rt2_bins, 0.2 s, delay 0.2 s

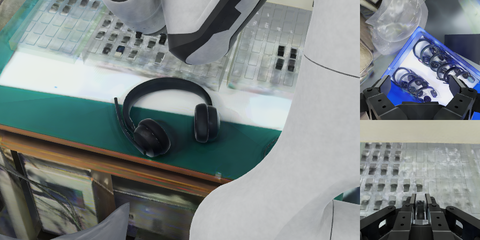R 611 -428 92, 42 -44 -79, -73 -69 0, 13. L 335 244 312, 2 0 -100, -100 3 -2, 85. Camera -178 17 874, 56 -34 -76, -52 -85 0

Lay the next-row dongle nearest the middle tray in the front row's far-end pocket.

0 142 146 127 128 128 128 255 128 128 128 128 128 128 0
